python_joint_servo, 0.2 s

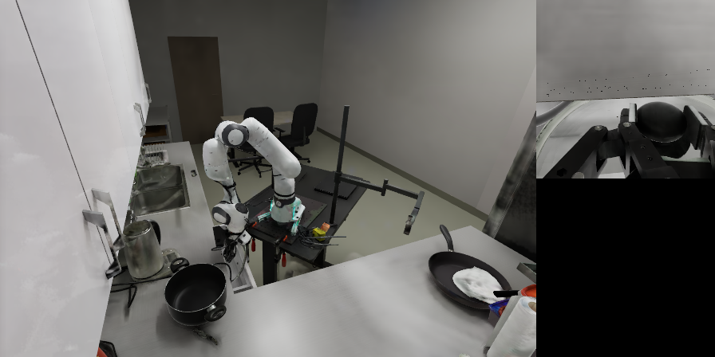R joints -40 43 9 -139 -137 158 -38, 315 -160 -52, 12 -26 -96, -63 -76 13, 46. Camera 1088 642 967, -74 -51 -45, -57 82 0
arm.servo_j([-0.702, 0.743, 0.163, -2.424, -2.396, 2.766, -0.665])
arm.gripper.move(0.046)

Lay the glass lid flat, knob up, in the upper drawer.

arm.servo_j([-0.725, 0.738, 0.175, -2.417, -2.408, 2.788, -0.668])
arm.gripper.move(0.058)
